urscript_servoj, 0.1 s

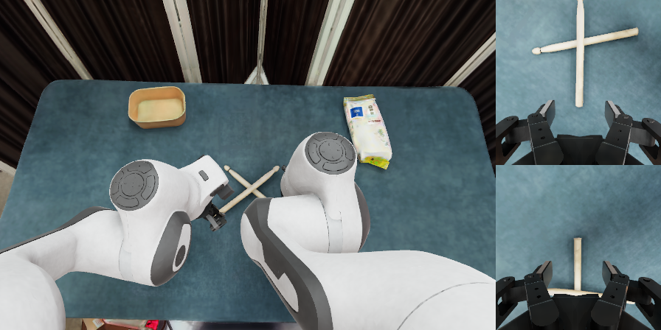R joints 5 -6 7 -156 5 152 92, 403 -170 133, 3 3 -100, -77 64 0, 60. L joints -17 -2 -15 -155 -24 166 -3, 397 15 136, 16 -20 -97, -79 -62 0, 60. Camera 223 -67 837, 37 0 -93, 1 -100 1
servoj([0.0787, -0.1108, 0.1220, -2.7191, 0.0795, 2.6460, 1.6073]) # right
rq_move(74) # right
servoj([-0.2946, -0.0358, -0.2616, -2.7026, -0.4185, 2.8962, -0.0477]) # left
rq_move(75) # left

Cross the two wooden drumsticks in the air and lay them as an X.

halt
